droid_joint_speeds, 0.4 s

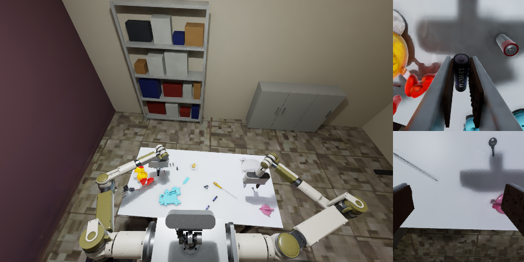R joints -2 24 -108 90 89 43, 382 -412 190, -3 1 -100, -2 -100 -1, 84. L joints 13 68 -75 -78 93 -61, 533 284 84, -10 16 -98, 14 -98 -17, 13. Camera -73 -5 1317, 65 -1 -76, 1 -100 2

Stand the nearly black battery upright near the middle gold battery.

[0.00, 0.00, 0.00, 0.00, 0.00, 0.00, 0.00, 0.44, -0.16, -1.11, 1.58, -0.01, -0.65, 0.90]
